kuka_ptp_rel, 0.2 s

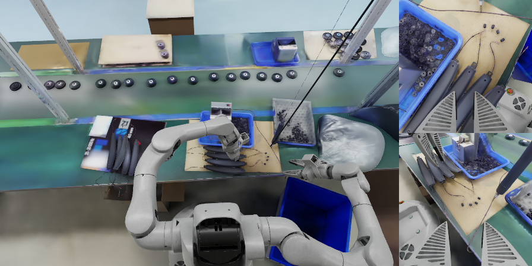R joints -110 -63 50 -104 31 -19 62, 364 -428 100, 40 49 -78, 77 -64 0, 69. L joints -37 2 99 -75 -116 66 29, 454 -147 79, 13 -17 -98, -89 -46 -4, 35. Camera -95 39 1341, 49 0 -87, -4 -100 -2

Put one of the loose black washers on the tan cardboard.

R: GRIP(69.6)
L: PTP_REL {A1 0.94, A2 0.98, A3 0.13, A4 0.91, A5 -9.49, A6 -4.67, A7 10.94}
L: GRIP(34.5)
